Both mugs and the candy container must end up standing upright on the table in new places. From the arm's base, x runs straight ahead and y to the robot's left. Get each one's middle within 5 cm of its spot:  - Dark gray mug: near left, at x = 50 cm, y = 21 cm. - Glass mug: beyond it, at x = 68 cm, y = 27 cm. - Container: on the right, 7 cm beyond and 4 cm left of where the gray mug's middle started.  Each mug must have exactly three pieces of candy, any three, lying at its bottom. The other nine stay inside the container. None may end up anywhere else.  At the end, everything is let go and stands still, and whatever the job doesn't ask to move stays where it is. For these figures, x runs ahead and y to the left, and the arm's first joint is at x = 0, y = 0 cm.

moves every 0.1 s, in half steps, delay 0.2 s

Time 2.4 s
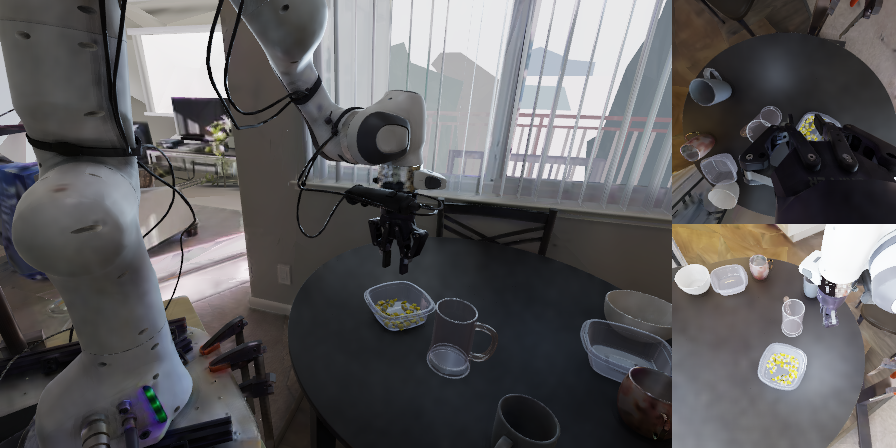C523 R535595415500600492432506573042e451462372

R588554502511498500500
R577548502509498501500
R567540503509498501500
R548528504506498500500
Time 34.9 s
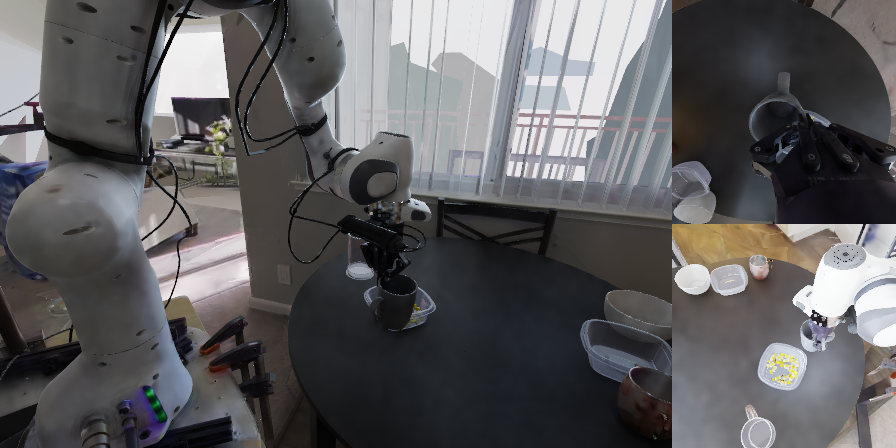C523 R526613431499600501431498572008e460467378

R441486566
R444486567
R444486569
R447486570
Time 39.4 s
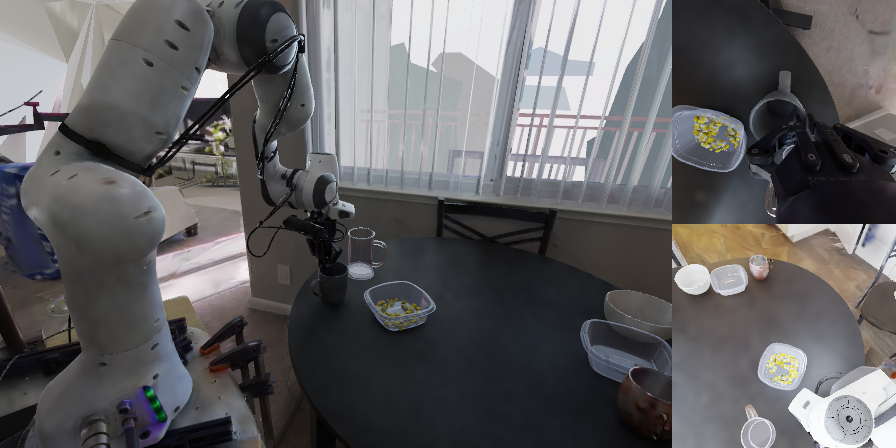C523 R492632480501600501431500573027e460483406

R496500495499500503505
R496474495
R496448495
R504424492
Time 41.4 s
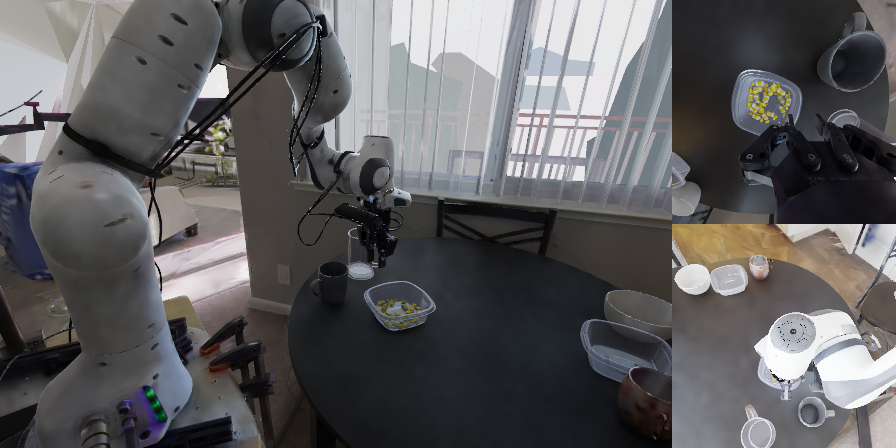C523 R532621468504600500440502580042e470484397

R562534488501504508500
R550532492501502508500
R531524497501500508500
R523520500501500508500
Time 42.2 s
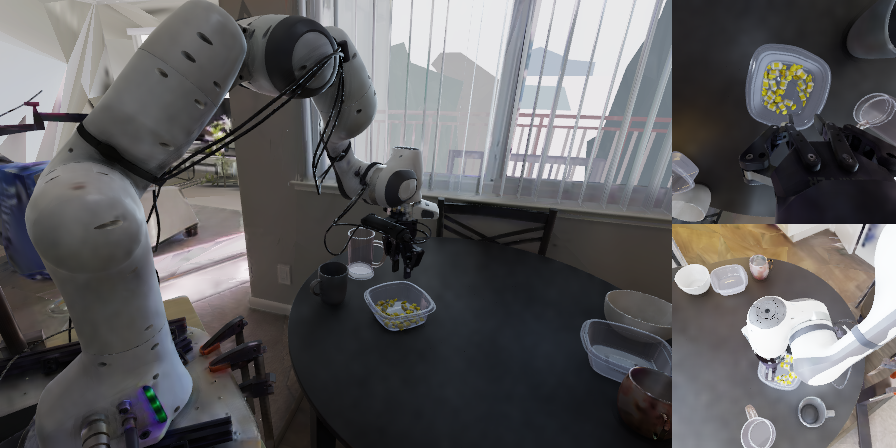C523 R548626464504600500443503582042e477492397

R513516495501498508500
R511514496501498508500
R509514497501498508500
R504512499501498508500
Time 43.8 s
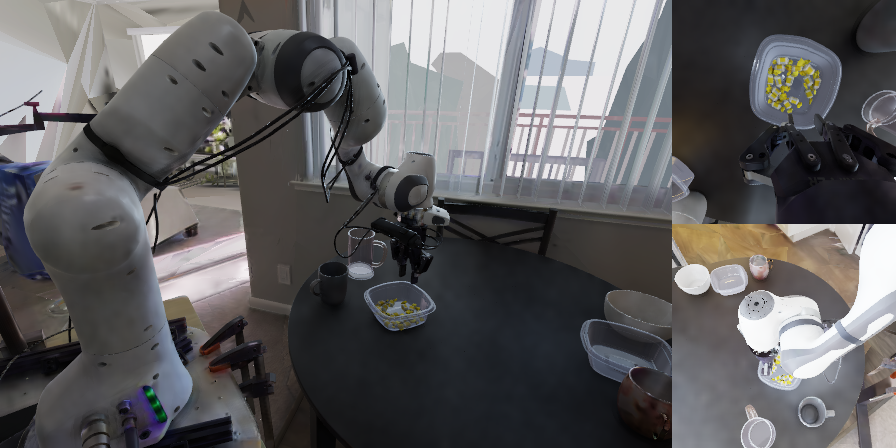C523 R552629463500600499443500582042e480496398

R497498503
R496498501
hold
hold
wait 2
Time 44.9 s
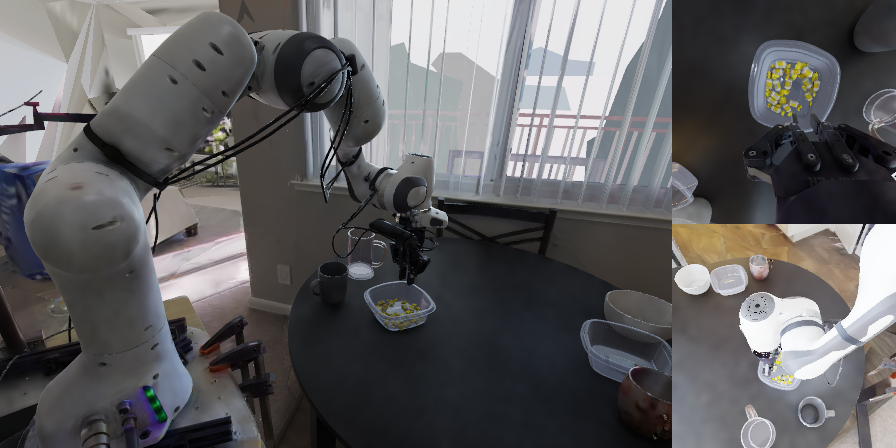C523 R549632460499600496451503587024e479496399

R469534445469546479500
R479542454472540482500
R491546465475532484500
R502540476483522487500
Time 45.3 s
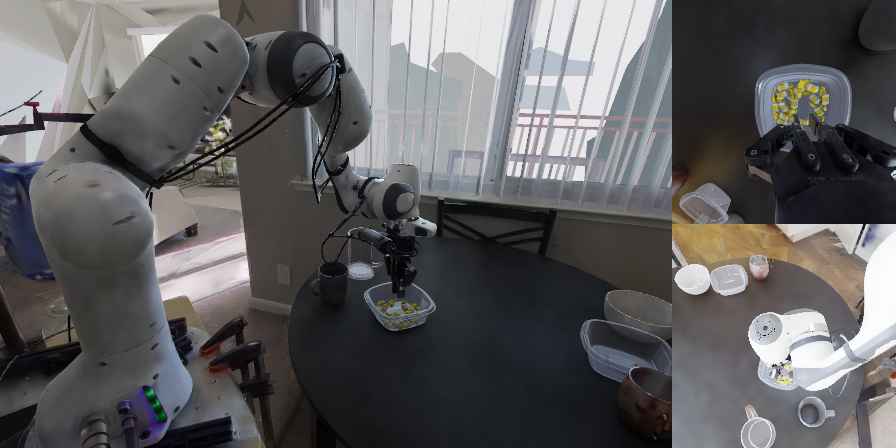C523 R543638454501599483472517595024e475497405

R511536483487512488500
R518532491490506491500
R521520494492502490500
R522520496494500489500
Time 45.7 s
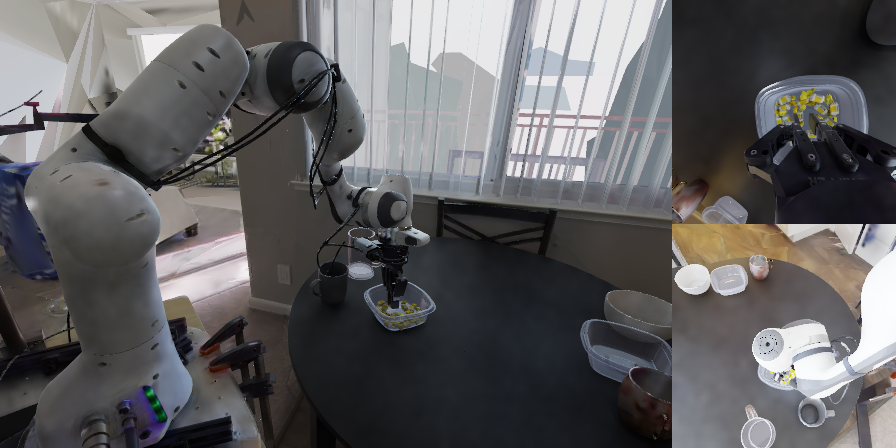C523 R540644451501597477481522596024e474500408

R520518497494500489500
R518518498495500491500
R516520498495498491500
R517520500495498491500
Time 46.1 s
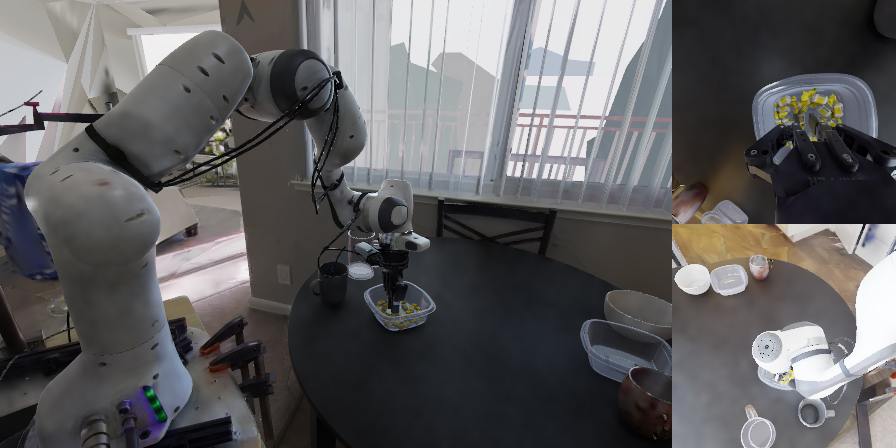C523 R541647451500597477482523596024e475503409

R517522500496498489500
R519518499496498489500
R519512499496498489500
R520506501496498489500
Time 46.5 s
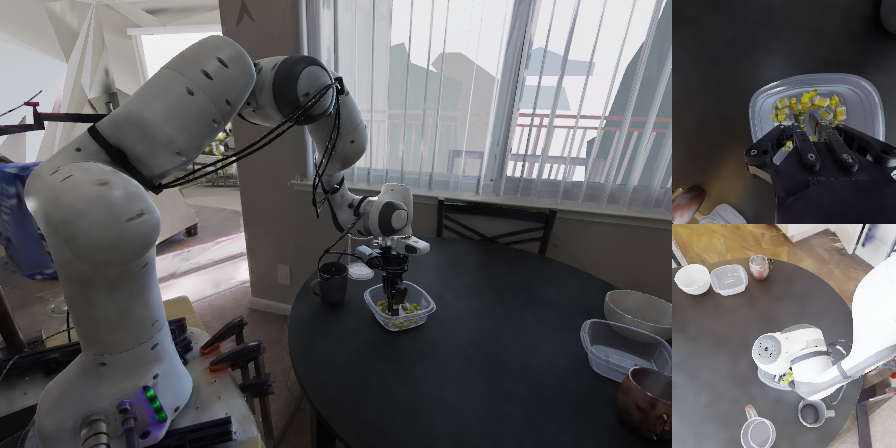C523 R540650451500597476481524595024e476505410

R518506502498498488500
R518506502497498491500
R518506502497498491500
R516504503498500490500
R511502502500500494500
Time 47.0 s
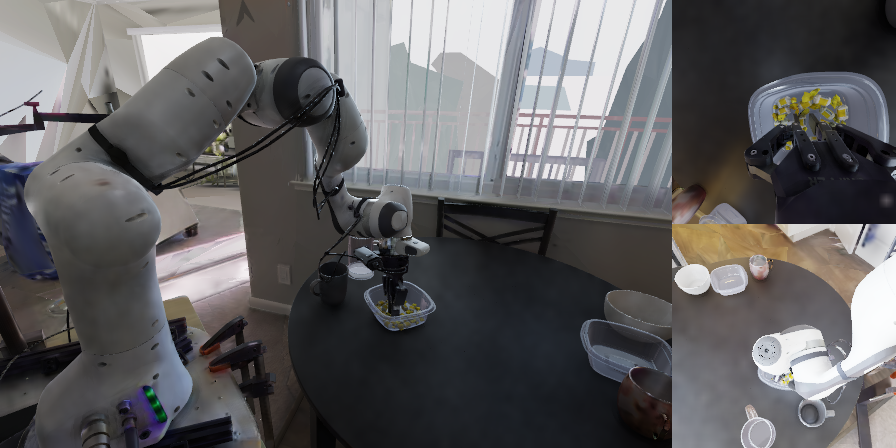C523 R541650451502597475481525595024e475505410

R506502500
hold
hold
hold
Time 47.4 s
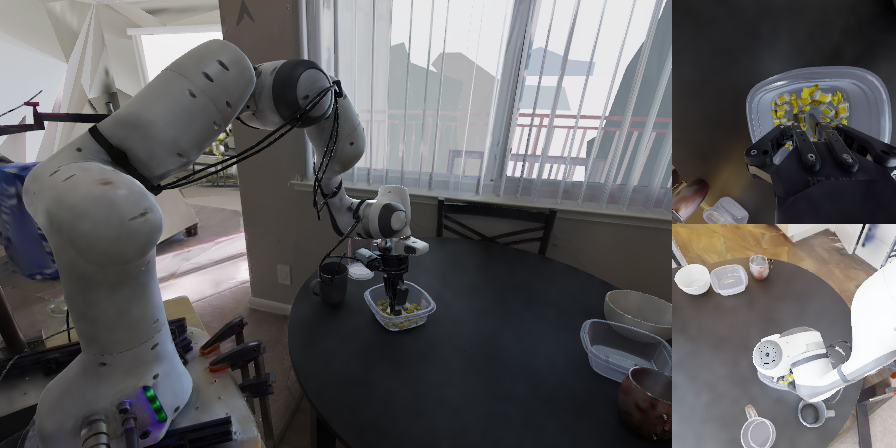C523 R543651451505597475482526595024e475506411

hold
hold
R499500498500500500476
R499500498500500500476
R499500498500500500479
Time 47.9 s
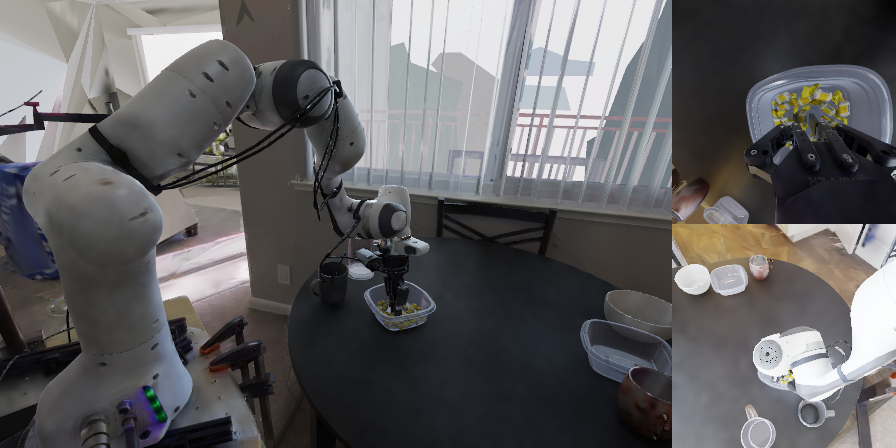C523 R543651451505597475482526595021e475506411

R497500499500500500485
R497500499500500500485
R497500499500500500485
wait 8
R497472499
R497446499
R497418499
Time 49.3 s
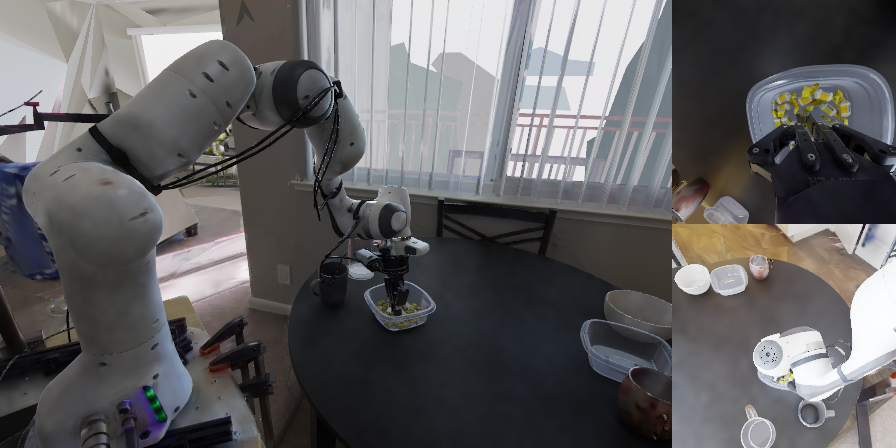C523 R543651451505597475482526595016e475505411

R497394499
R491382499
R485378501499500504490
R475388518502498506490
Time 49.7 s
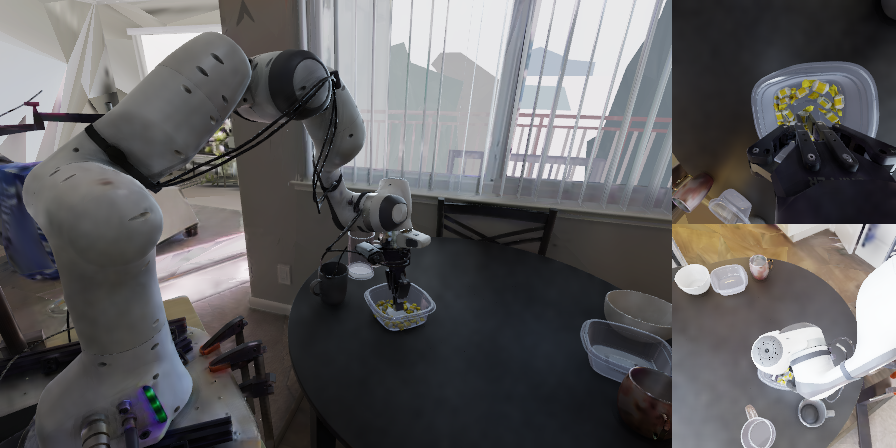C523 R545642452507597476483525595016e473501409

R466400536503498508490
R456414554505498509490
R453424564507498508490
R452432573507500508490
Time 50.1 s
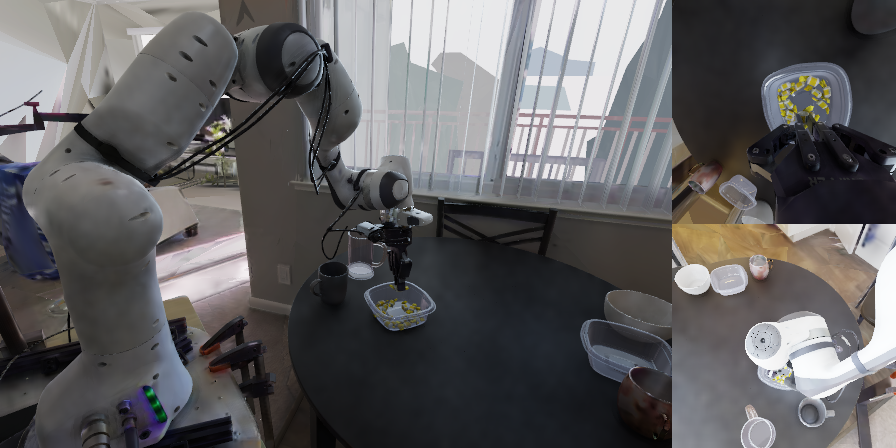C523 R544629457507597478483523596016e470493407

R453434577508502510490
R457434580510502509490
R460432583510502509490
R462432582510502509490
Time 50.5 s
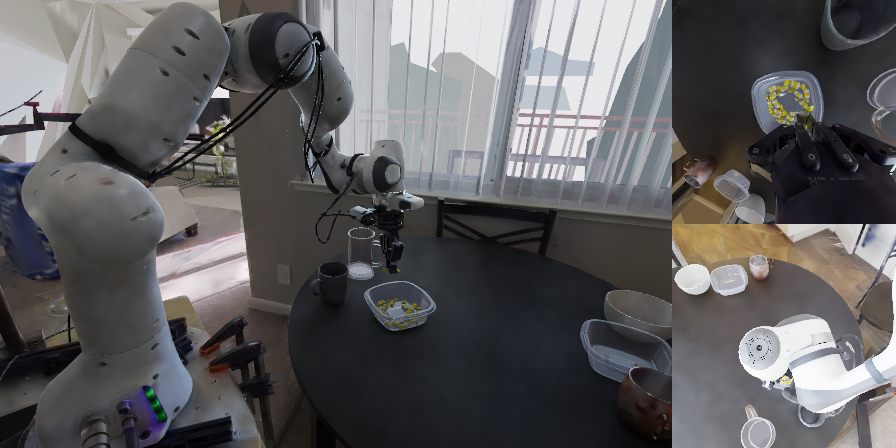C523 R539622467506598483481518596016e467490407

R461434585510502509490
R459438587510502509490
R459440587510502509490
R458446590510504509490
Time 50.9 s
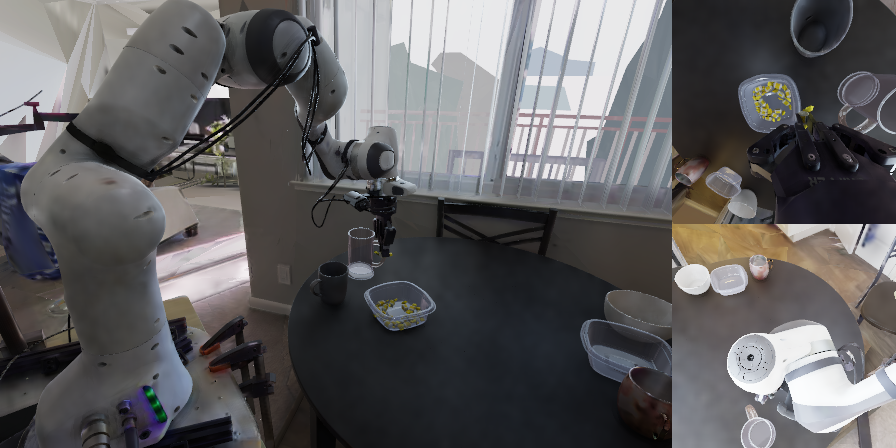C523 R535615478506599488481513597016e465489407

R459450592510504509490
R458460594510502509490
R459470598510502511490
R460482600508502510490
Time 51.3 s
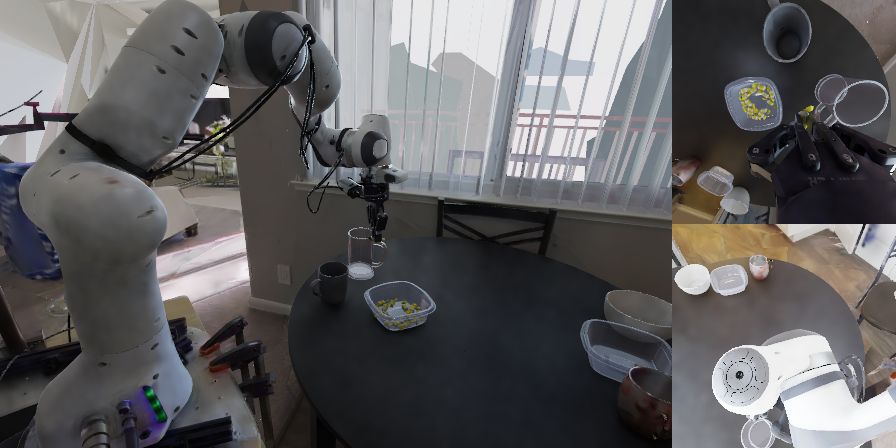C523 R530608490505600493481508598016e463490409

R460490602508502510490
R465512596508502510490
R467530591508502510490
R477548566503502509490
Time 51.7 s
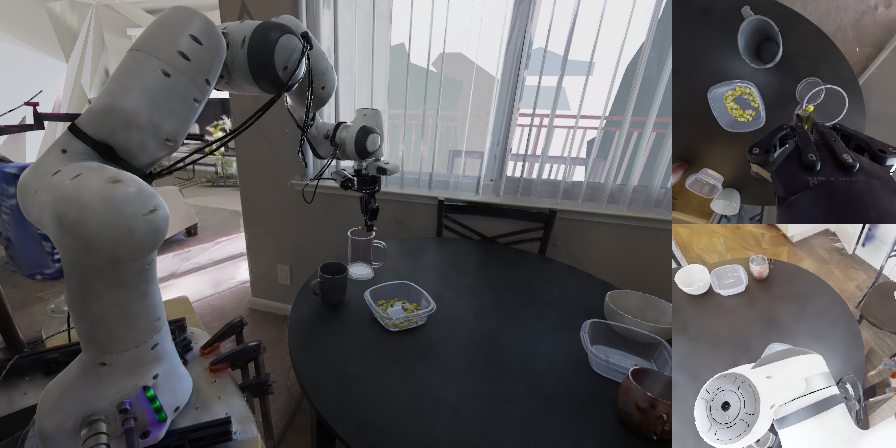C523 R525607503504600498481503598016e463493413

R485556546503502508490
R491554533503502508490
R495532527503500508490
R496522525504500505490
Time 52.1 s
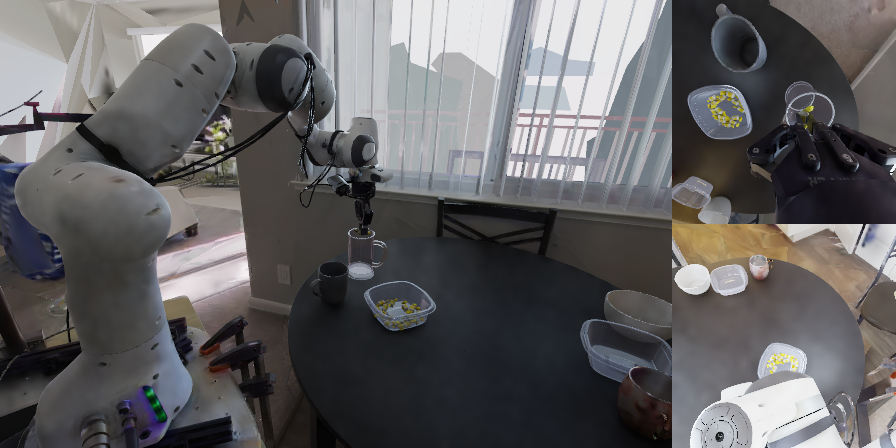C523 R523616508503600498481502598016e464500417

R496516525504500505490
R494514524504500505490
R493514522504500505490
R493512522504500505490
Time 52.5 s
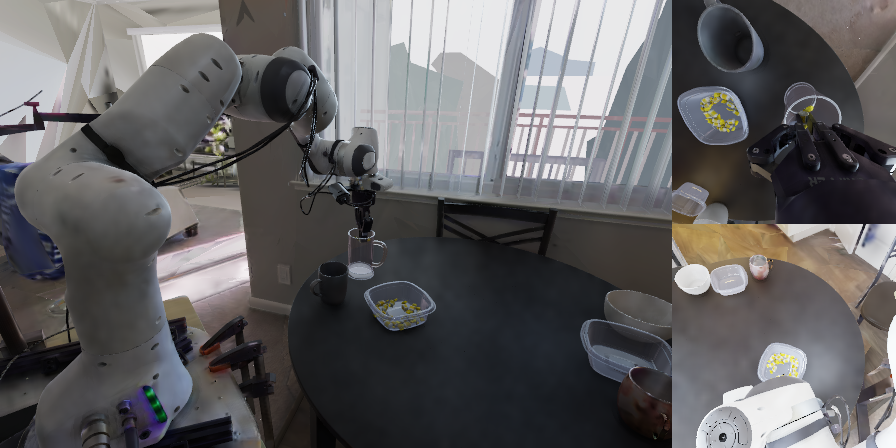C523 R523621508502600498481503598016e465503418

R493512522504500505490
R493510522504500505490
R493510522504500505490
R495504521504500505490
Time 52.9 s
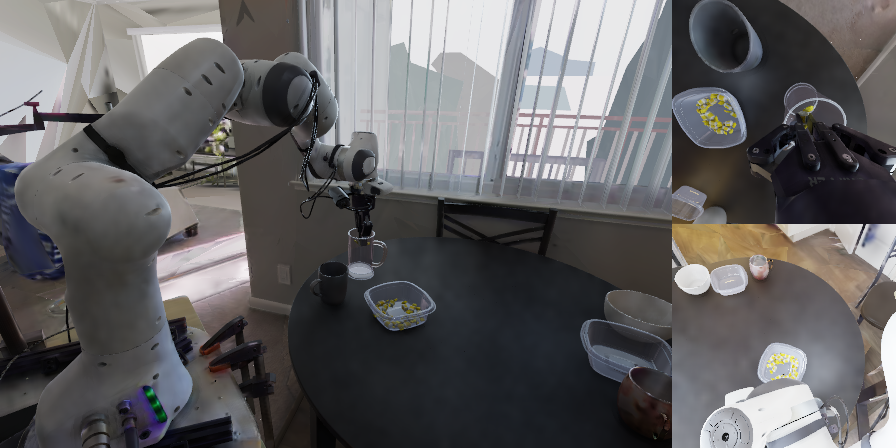C523 R523624508502600498481502598016e465505419

R495498521504500505490
R494496519504500505490
R492496520504500505490
R492496518504500505490
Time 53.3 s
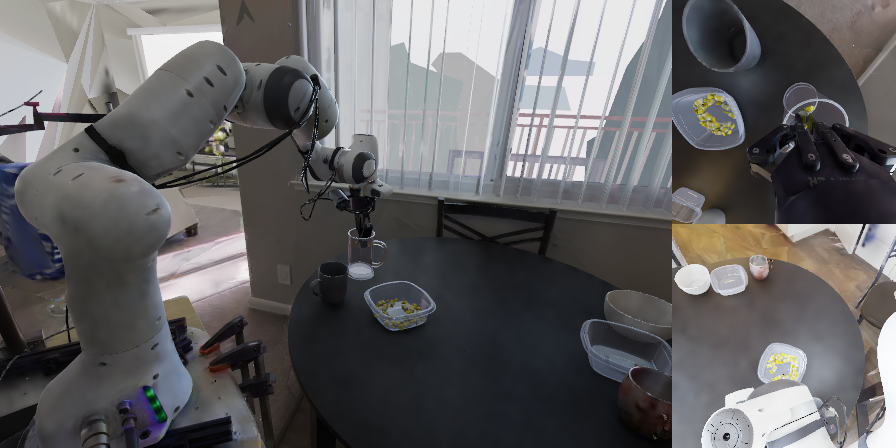C523 R523625509502600498481502598016e465506419

R494496517
R494496513
R496496506
R496498501
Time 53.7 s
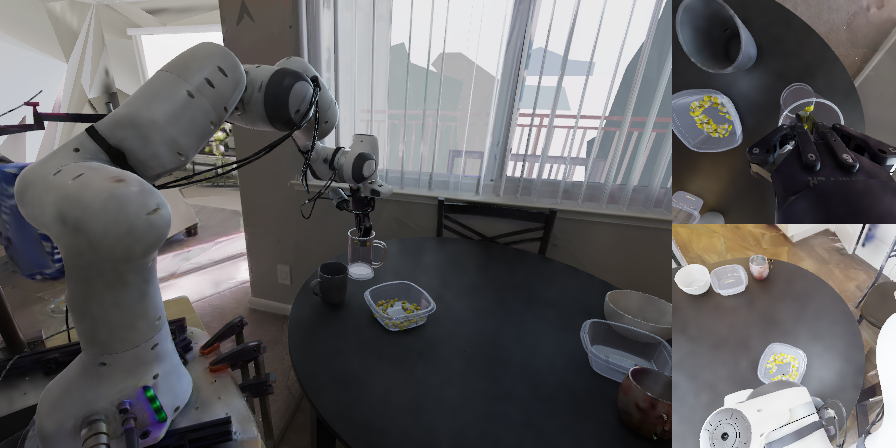C523 R523625511501600500482500598016e465507419

R497498497
R498498494
R498498494
R499498496
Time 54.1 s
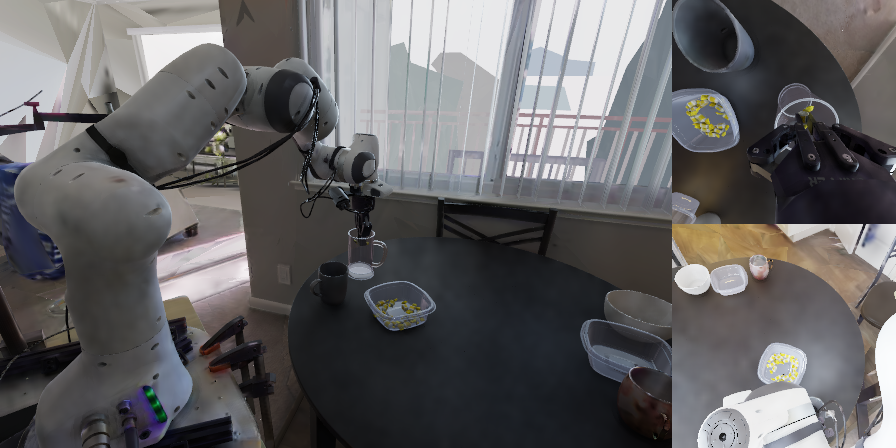C523 R522625512500600500481500598016e465507420

hold
hold
hold
R499498498500500500514
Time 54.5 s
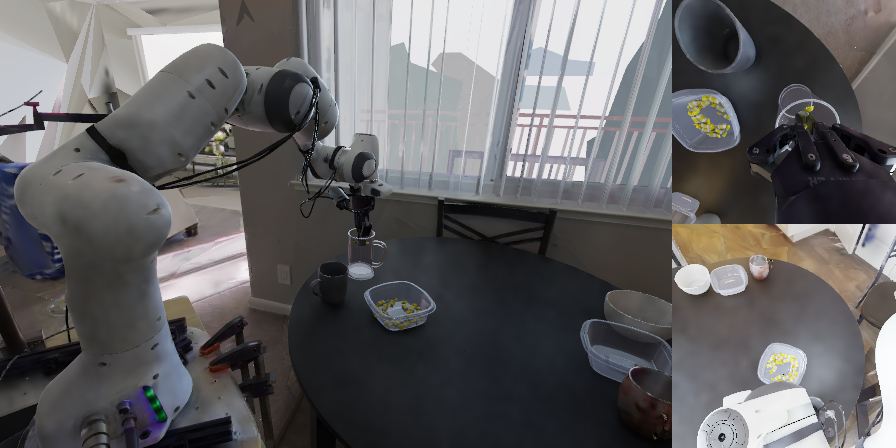C523 R522625511500600500481500598016e465507420

R499496498500500500510
R499496498500500500510
R499494498
R499466498
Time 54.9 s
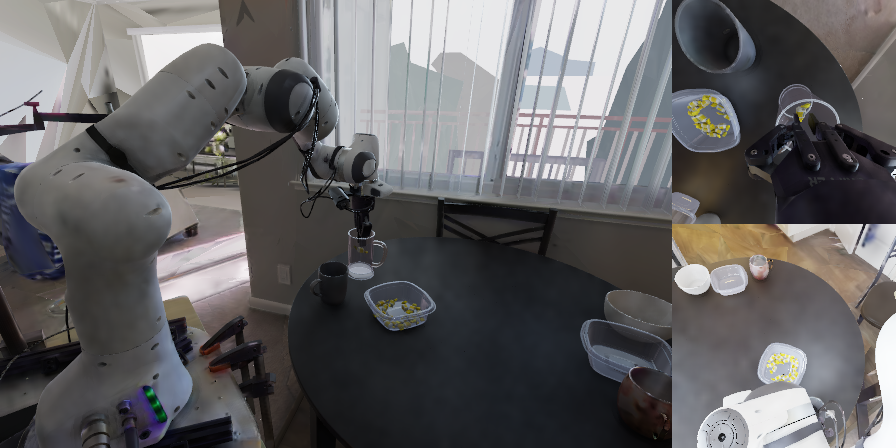C523 R522625511500600500481500598025e465507420

R499438498
R501412496
R501398491
R509412467500492500500
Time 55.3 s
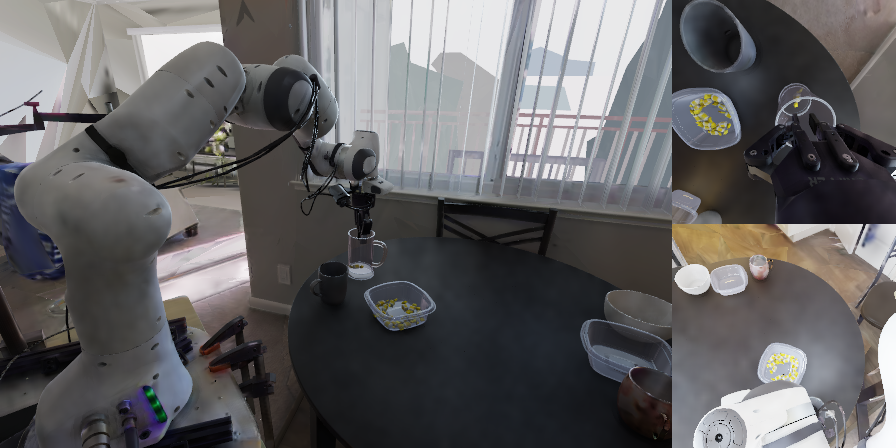C523 R523619512500600500481500598025e465505419

R519432442498486501500
R526464414498476501500
R531486397499470503500
R531500393499462503500
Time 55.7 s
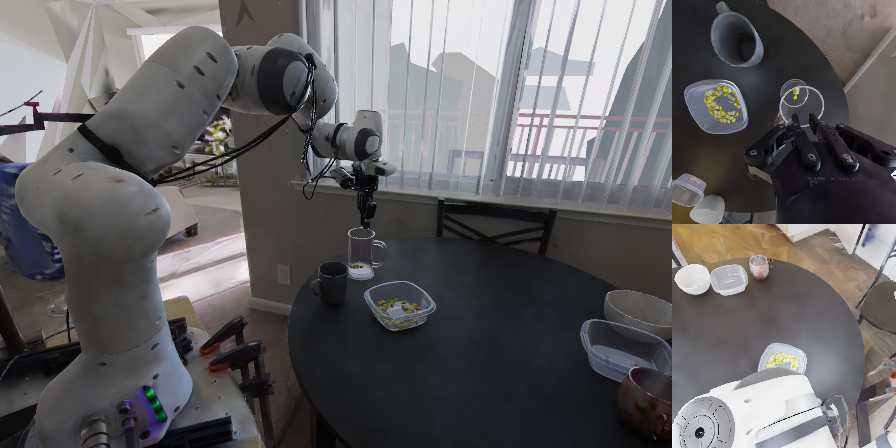C523 R526607509501600500475500597025e465498415

R532504395502458499500
R528514402503454497500
R526522408503452497500
R522538415502450495500
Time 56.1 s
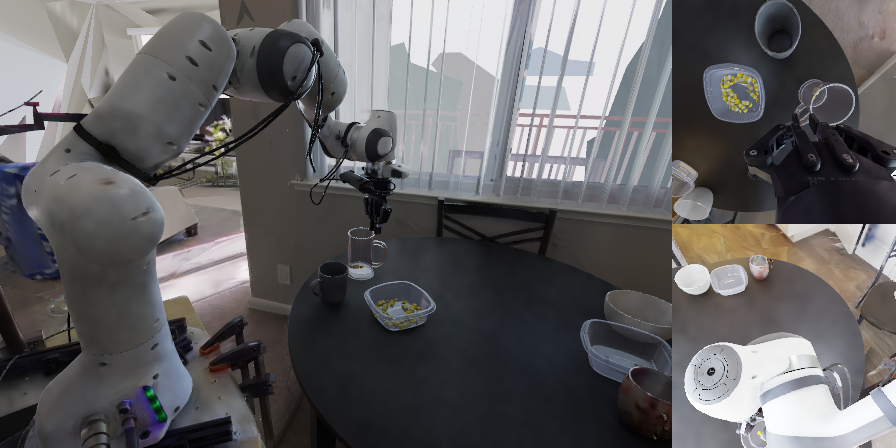C523 R533608494498600499457500590025e468493409

R523550422502450495500
R523560428502450495500
R524564432502450495500
R517546453502464495500
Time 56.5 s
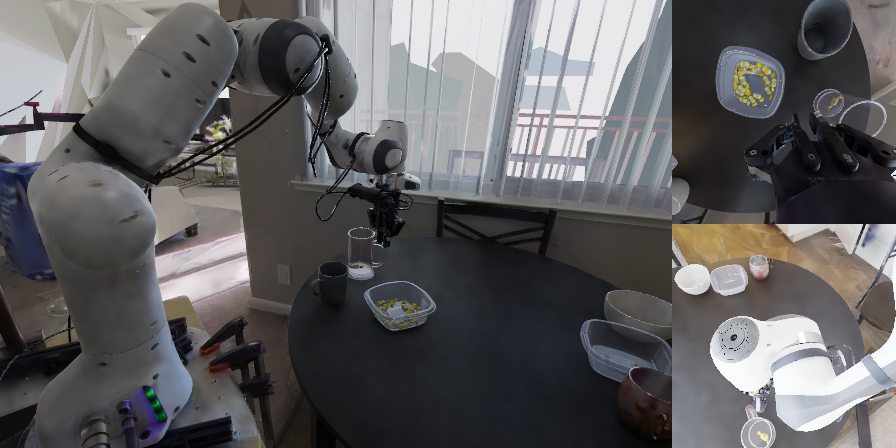C523 R537615483497600499436499577025e471492404

R517546460502470495500
R517544466504472492500
R518544468504474492500
R515534476504480494500
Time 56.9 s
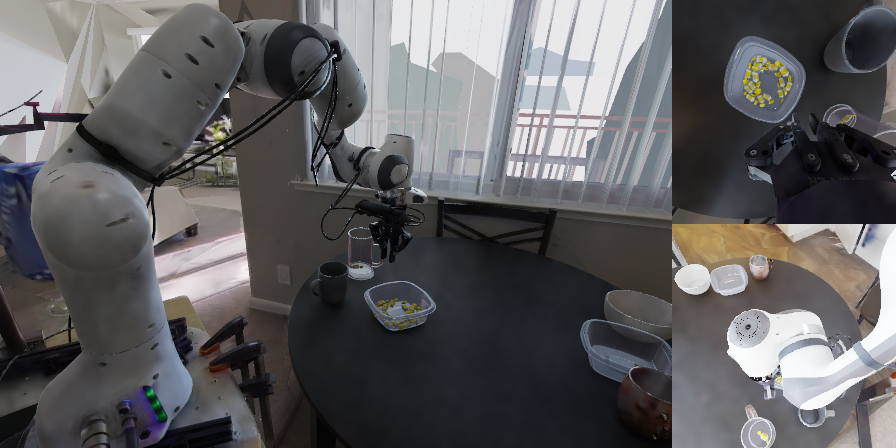C523 R539622476497600499424499565025e475492401

R514530480502484495500
R513526483502486495500
R513524484504488494500
R512524485504488494500
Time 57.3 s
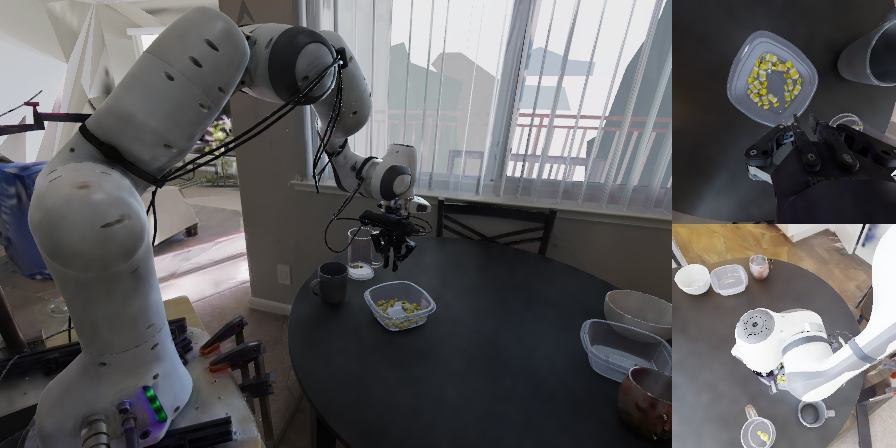C523 R541626472497600498419499559025e477494400

R512522485504490494500
R512520485502490495500
R510520488502490495500
R510520488502492495500
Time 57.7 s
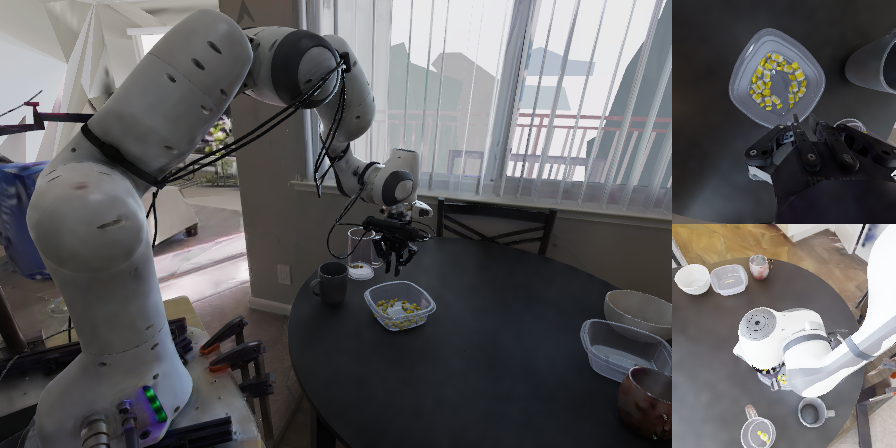C523 R542629470497600499417498555025e478495400

R510516492504494494500
R507512495504494494500
R506508498504496494500
R504506499502496493500
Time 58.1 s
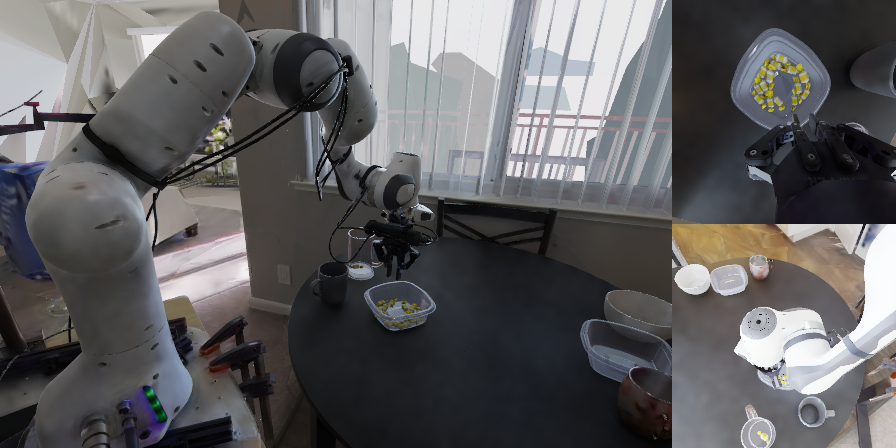C523 R542631468497600499415498553025e479496399

R504506499502498493500
R504506499502498493500
R504504499
hold
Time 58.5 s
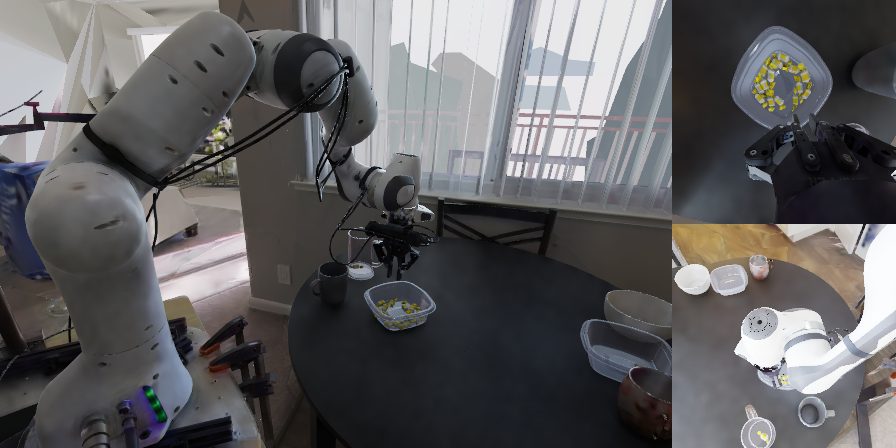C523 R543631468499600499414499552025e479496399

hold
hold
hold
hold
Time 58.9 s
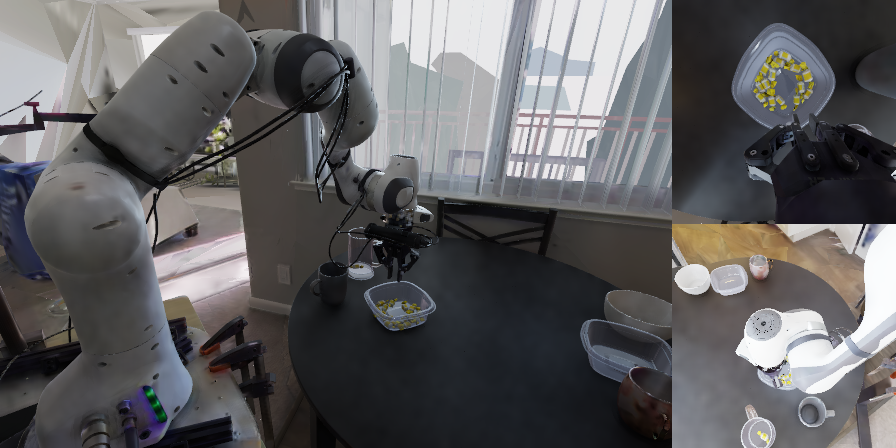C523 R543632468500600500414500552025e479496399

hold
hold
hold
R498516490507500512495
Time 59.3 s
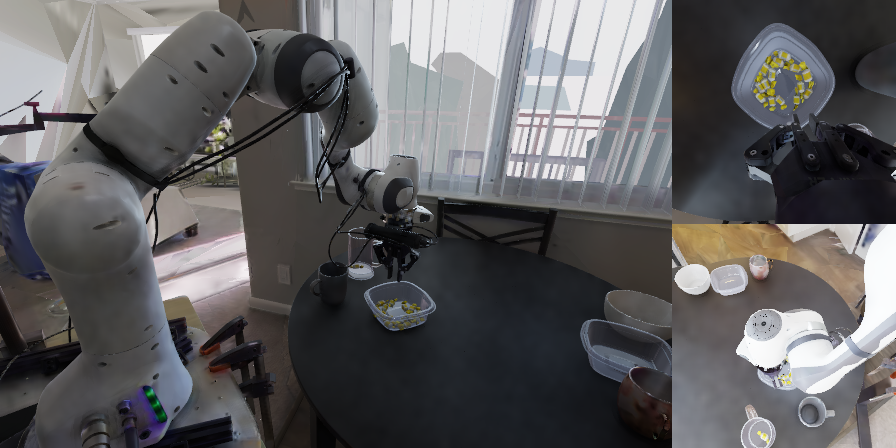C523 R543632468500600500415500552025e480496398

R497534480515500522495
R496552476521498535500
R497566474525498540500
R498566484521498535500
R500562500516498526500
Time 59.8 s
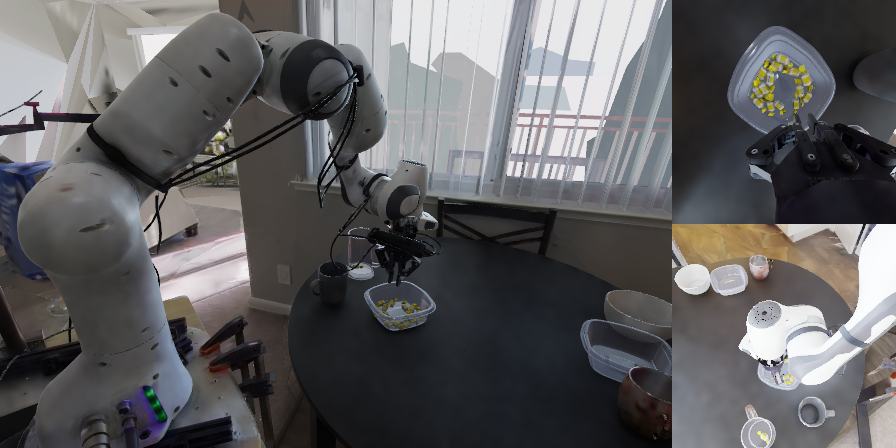C523 R542636464489599507416487552020e485499393

R499544515511496517500
R496536525507496512500
R496530525505496509500
R499522520505498507500
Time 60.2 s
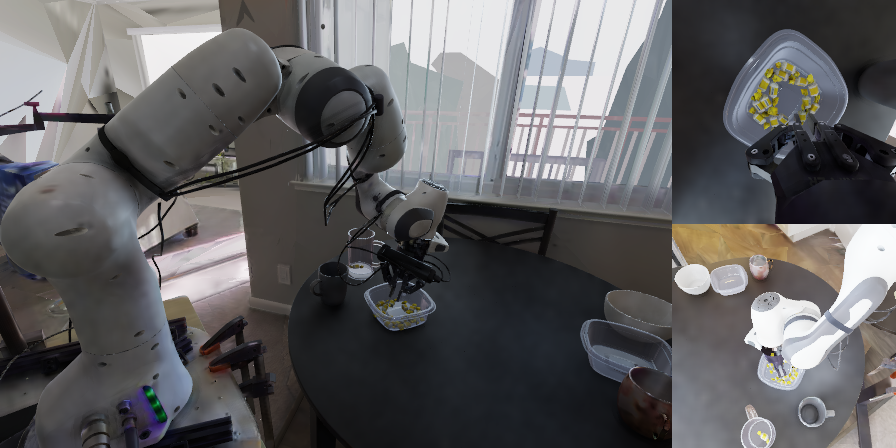C523 R543644462481598512417478552020e490505389

R501522515503498508500
R502524512502498506500
R502524512502498506500
R502528512502496506500
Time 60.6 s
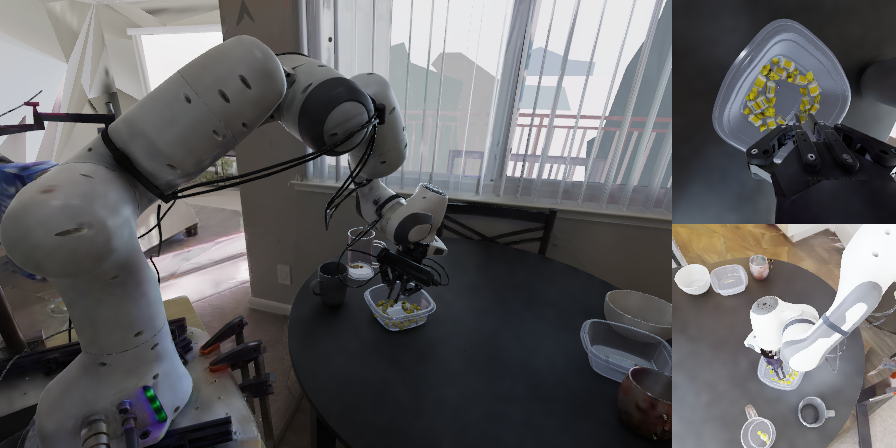C523 R542646463480597513418477552020e491507389

R502530512502496506500
R504530511504496505500
R504524511
R504518511
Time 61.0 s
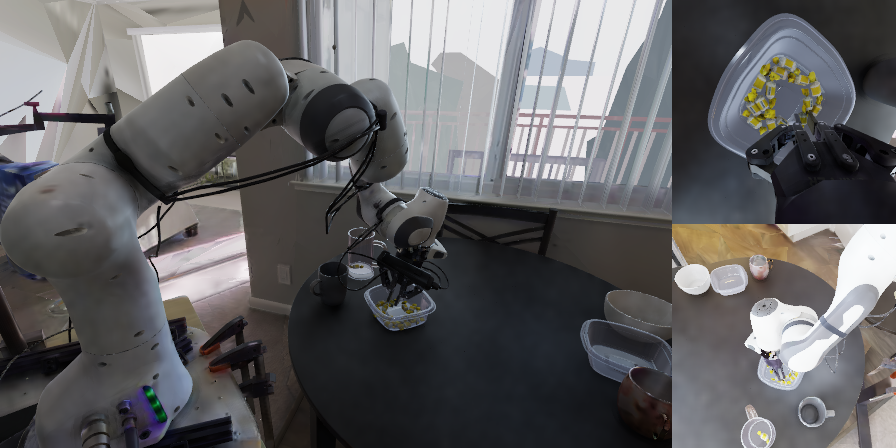C523 R542648463480597513418476551020e492509389

R504514511
R504512511
R503510509
R502508506
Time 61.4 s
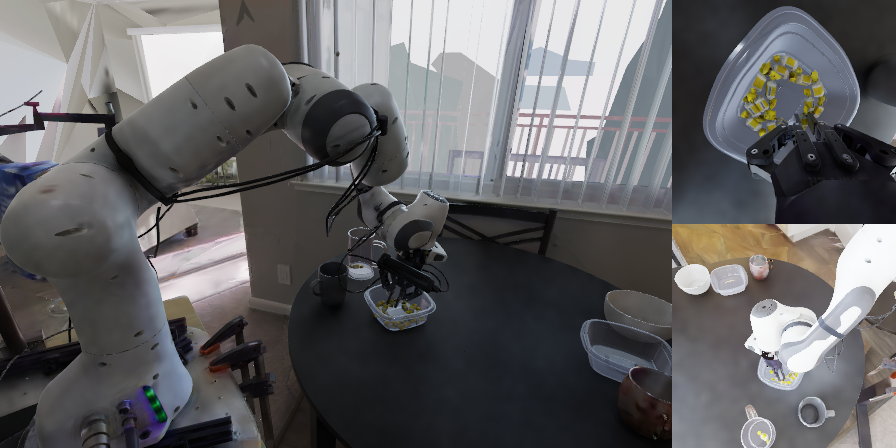C523 R542650463479597514418475551020e492511390

R501504502
hold
R501502496
R500502494
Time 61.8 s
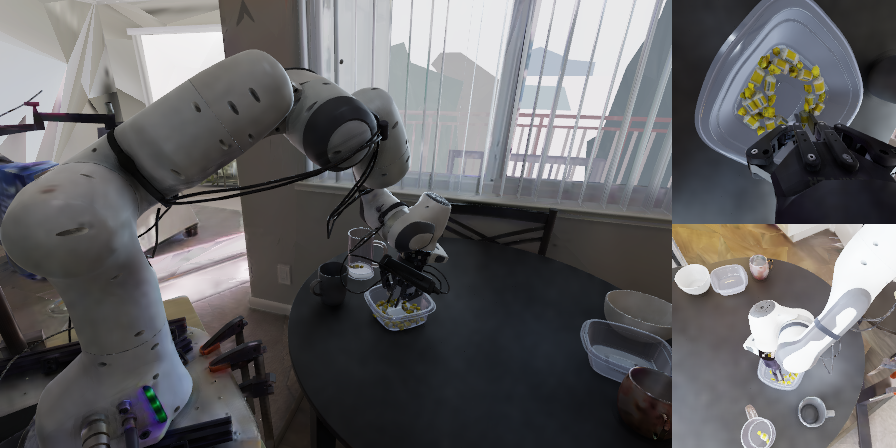C523 R542651465478596515417473550020e493512390

R500502494
R500502494
R500502494
R500502494
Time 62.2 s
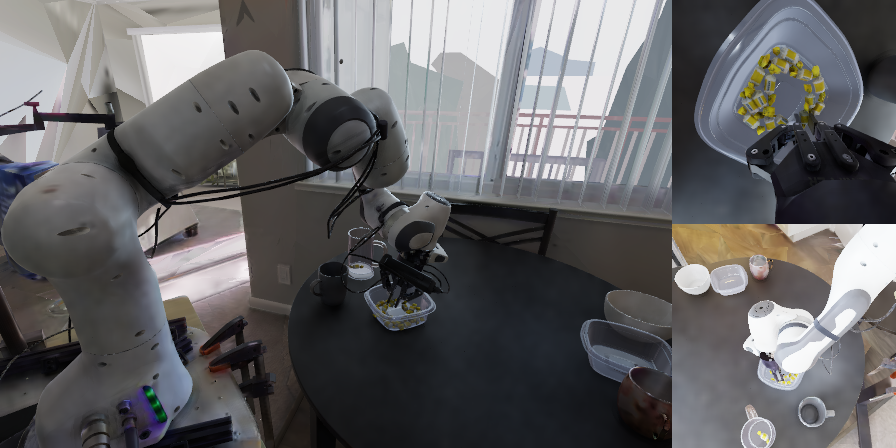C523 R542651465478596514417473550020e492512391

R500502494
R501502496
R499502496497500499480
R499502496497500499480
R499500496497500499483
R496500499500500500486
R496500499500502500486
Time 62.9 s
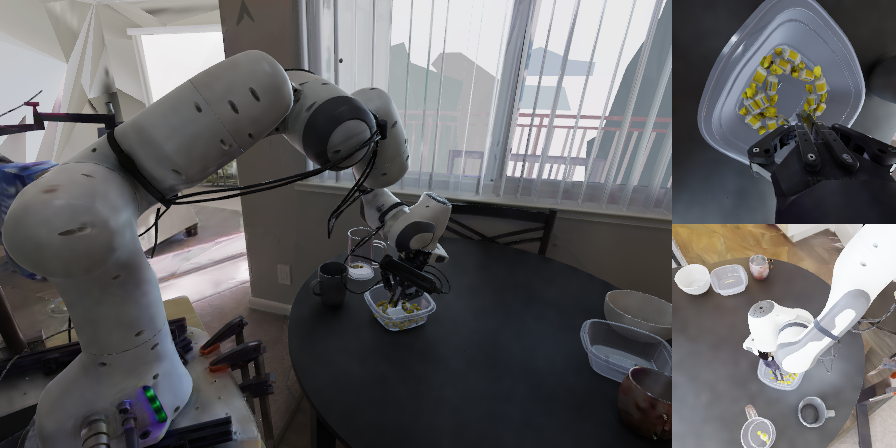C523 R543651464478597514417474550014e492512391

R496500499500502500486
R496500499
R496500499
R496500499
R496500499
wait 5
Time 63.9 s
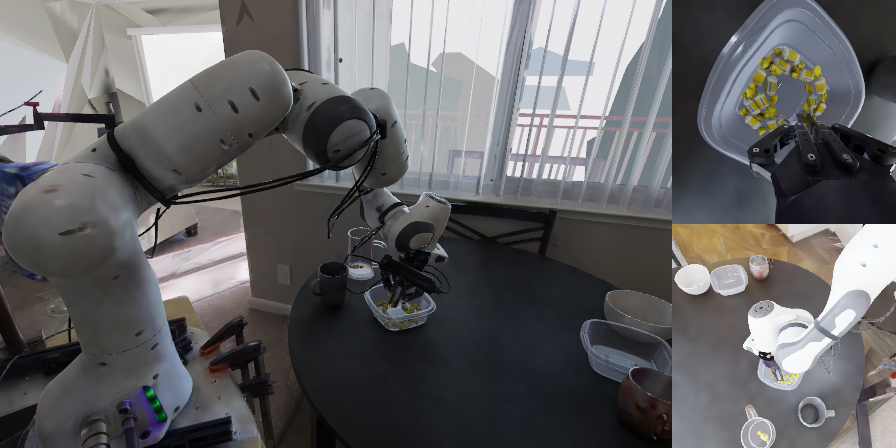C523 R543651464478597514418474550014e492512391

hold
hold
hold
hold
